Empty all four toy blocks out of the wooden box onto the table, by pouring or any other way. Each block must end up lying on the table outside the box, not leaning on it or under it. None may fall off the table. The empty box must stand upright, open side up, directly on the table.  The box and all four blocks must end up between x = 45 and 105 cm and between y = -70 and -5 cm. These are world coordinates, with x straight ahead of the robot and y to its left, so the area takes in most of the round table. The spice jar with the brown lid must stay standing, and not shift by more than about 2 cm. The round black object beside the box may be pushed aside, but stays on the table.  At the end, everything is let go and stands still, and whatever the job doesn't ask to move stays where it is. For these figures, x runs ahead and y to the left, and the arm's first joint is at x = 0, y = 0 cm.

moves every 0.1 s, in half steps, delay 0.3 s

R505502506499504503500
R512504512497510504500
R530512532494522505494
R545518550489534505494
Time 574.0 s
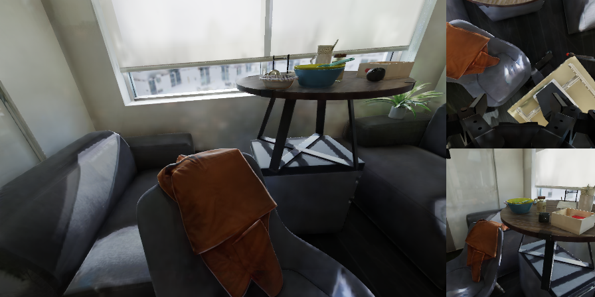C528 R590459346501600500598499478085

R570528575482554508486
R591538597476570511486
R610546619474584514482
R623552632472594520483
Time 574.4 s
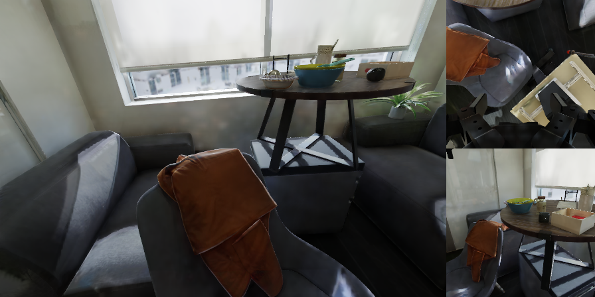C528 R592460349499600498596500471082

R632556642472600524481
R639558647472604526482
R640560649474606530482
R643562650478608532482
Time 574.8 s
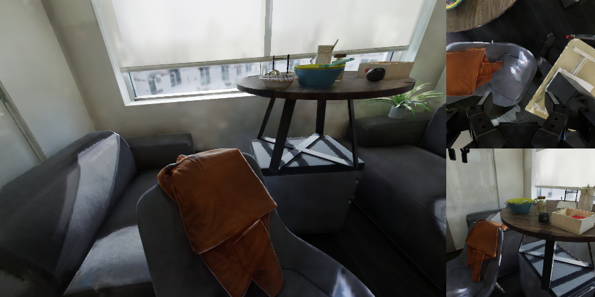C528 R604464362492599489582501443066

R642564653481608535482
R642566654486608535482
R642566654491608537486
R642566654494608538487
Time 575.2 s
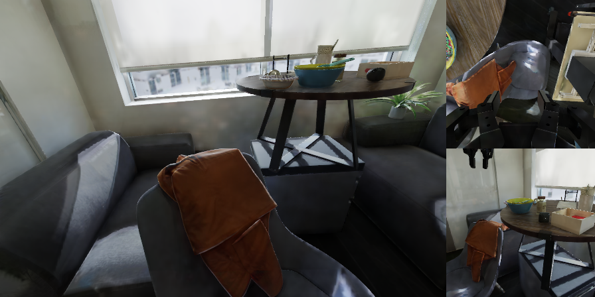C528 R620471380475596486550501413048

R644568653498608538495
R644568653501608539500
R644568653507608539500
R645570655511606539500
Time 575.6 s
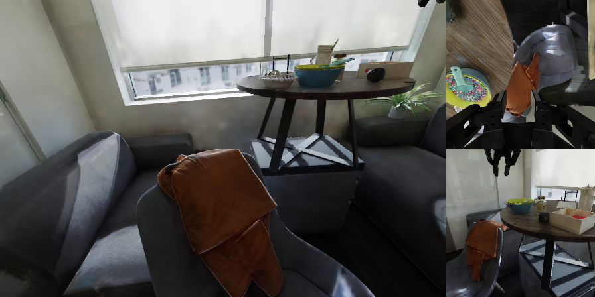C528 R636479399457590498508501400032

R644570653515606537500
R646572653519606535500
R645574651522606534500
R644574649525606530500
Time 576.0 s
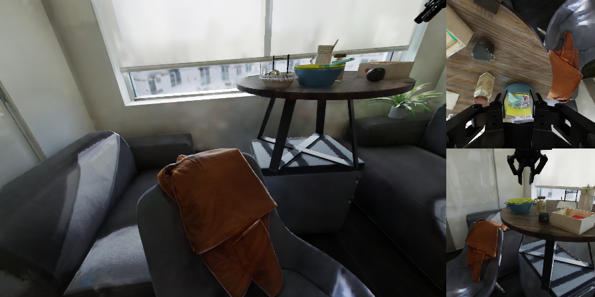C528 R650486416448583518469501405030

R639572643528604527500
R634572636529600524500
R617564618527588520500
R602558600525576517500
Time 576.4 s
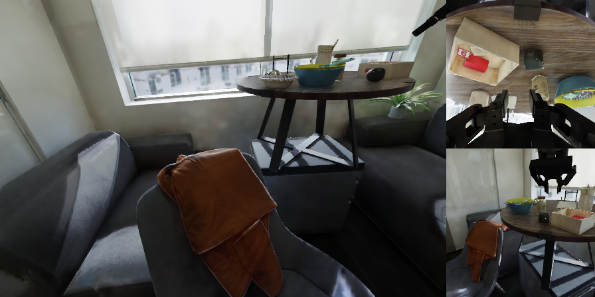C528 R668494435452574548431502428030

R579544576521558512500
R558534554515544508500
R534524535509528505500
R516516521505516502500
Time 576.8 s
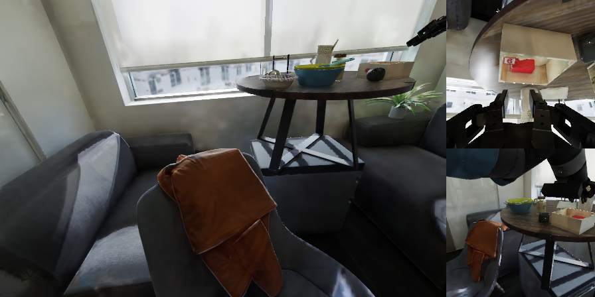C528 R683502452470563572408501461030

R503512512503508501500
R497508508
R494506505
R493506503
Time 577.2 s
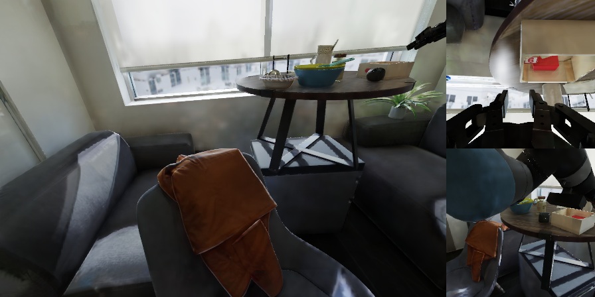C528 R691505458483558580402501478030

R492506502
R494504501
R496502500
hold
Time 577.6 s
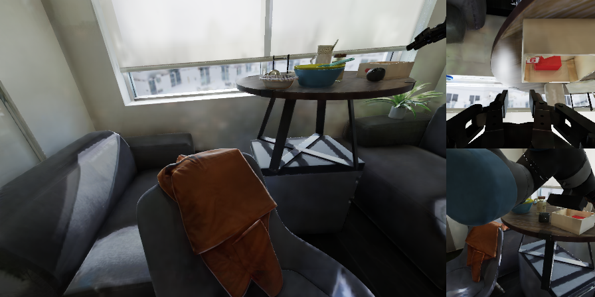C528 R691506459484557580402501480030

hold
hold
hold
R496508506
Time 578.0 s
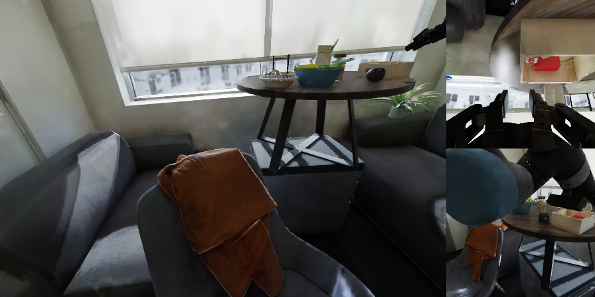C528 R690506459483557580402500479030

R493518514
R488540530
R484558545
R484568551
R485574553
R488564545
R491552537
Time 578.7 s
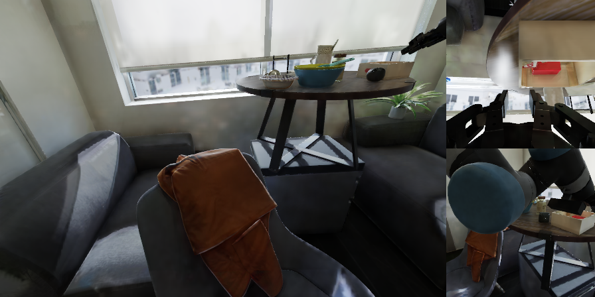C528 R689510462483557580402500479030

R495536527
R497522517
R501512511500500500490
R501504506500500500490
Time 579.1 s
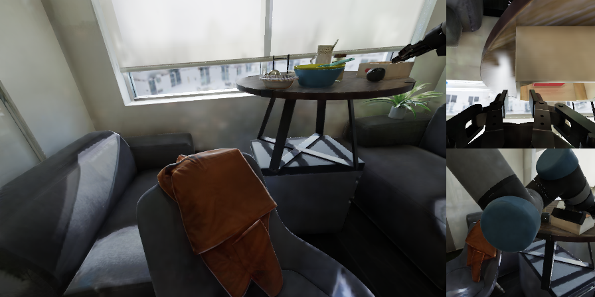C528 R687518467483557580402500479030

R502502504500500500470
R502500504500502500470
R501500502500502500479
R501498502500500500481
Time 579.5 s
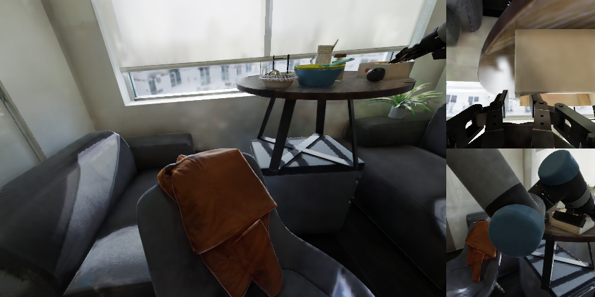C528 R687521468483558580402500479025

R501498502500500500494
R500500500500500500495
R500490500500500500495
R500482500
